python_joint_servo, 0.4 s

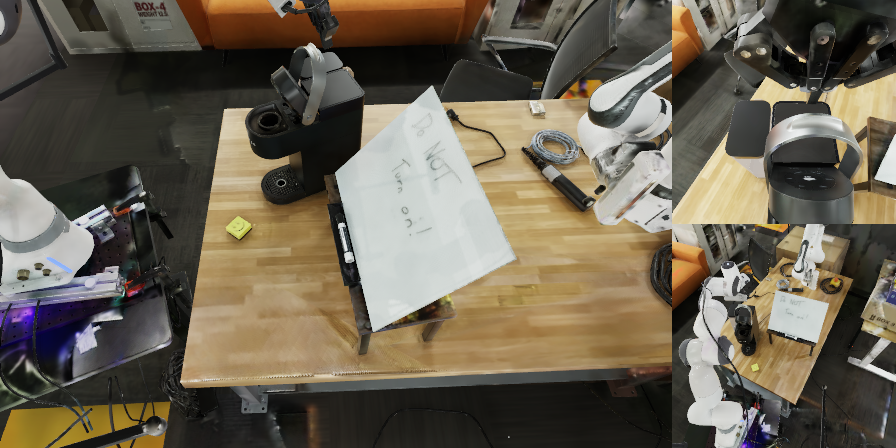R joints 6 22 -3 -80 1 114 -1, 729 44 433, 20 1 -98, 5 -100 0, 0. Camera 423 -711 952, 22 50 -84, 92 -40 0
arm.servo_j([0.103, 0.387, -0.051, -1.388, 0.015, 1.984, -0.017])
arm.gripper.move(0.000)

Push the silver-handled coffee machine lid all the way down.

arm.servo_j([0.113, 0.240, -0.056, -1.638, -0.001, 2.098, 0.002])
